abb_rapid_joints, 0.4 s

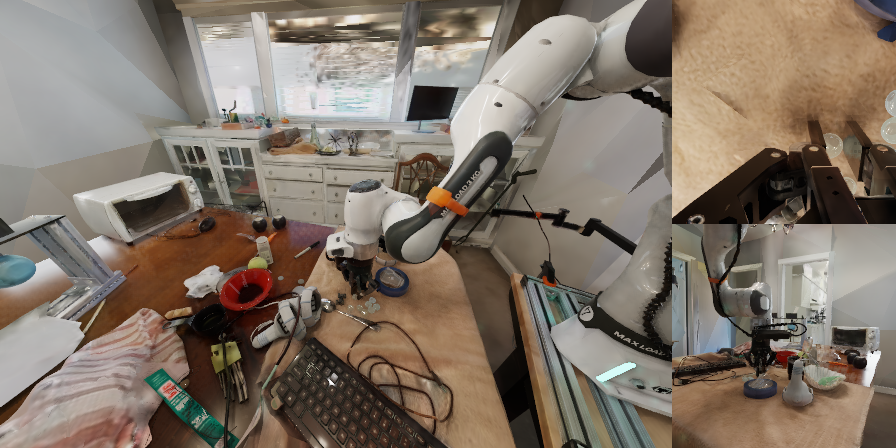R joints -5 28 19 -123 -19 149 -47, 543 148 27, 0 0 -100, -97 26 0, 17. Camera 386 523 518, 45 -73 -52, -85 -53 0
MoveAbsJ [-4.9,28.5,18.9,-123.3,-19.4,148.7,-46.8], vmax, fine, tool0;
g_MoveTo 16.6;

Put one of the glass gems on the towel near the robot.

MoveAbsJ [-6.7,25.5,20.7,-124.0,-17.2,146.4,-48.6], vmax, fine, tool0;
g_MoveTo 0.0;
